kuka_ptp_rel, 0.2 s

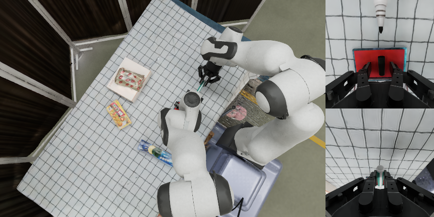R joints -16 13 -14 -142 39 125 -20, 371 -360 80, -4 57 -82, -100 -7 0, 15. L joints -31 31 -17 -123 20 151 -22, 361 -177 27, 0 1 -100, -100 -7 0, 41. Camera 334 45 1283, 11 -13 -99, -81 -59 -1

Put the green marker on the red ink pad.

R: GRIP(0.0)
L: PTP_REL {A1 -0.13, A2 0.07, A3 0.17, A4 0.15, A5 0.29, A6 -0.16, A7 0.16}
L: GRIP(1.6)
